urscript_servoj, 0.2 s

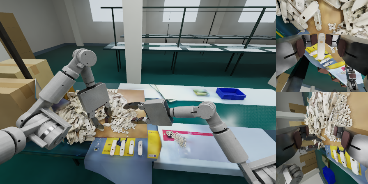R joints 142 -74 -117 -85 67 68 62, 609 56 120, 43 77 -46, -24 -40 -89, 101. L joints -152 -97 124 -71 -43 123 -100, 559 217 64, -9 -12 -99, 76 -65 1, 26. Torso joints 172. Base. Camera 57 -1 662, 83 0 -55, 0 -100 0
servoj([2.4801, -1.2998, -2.0498, -1.4825, 1.1697, 1.1904, 1.0901]) # right
rq_move(0) # right
servoj([-2.6509, -1.6887, 2.1608, -1.2450, -0.7532, 2.1541, -1.7490]) # left
rq_move(191) # left
set_torso([0.172])
set_base([0.000, 0.000, 0.0000])

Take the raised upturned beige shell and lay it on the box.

servoj([-2.6138, -1.6602, 2.2520, -1.3941, -0.7945, 2.1646, -1.6404]) # left
rq_move(193) # left
set_base([0.000, 0.000, 0.0001])
